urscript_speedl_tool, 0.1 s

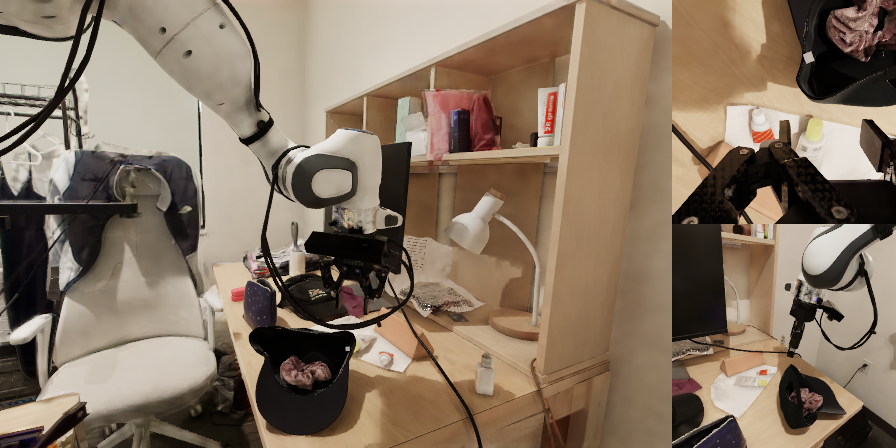R 39 260 637, 1 99 16, -94 -5 34, 55. Camera 418, 0 14 99, 100 -2 0

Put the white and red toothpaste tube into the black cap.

speedl(in_tool([-0.130, -0.091, 0.157, 0.07, 0.19, -0.18]), a=5)
rq_move(112)
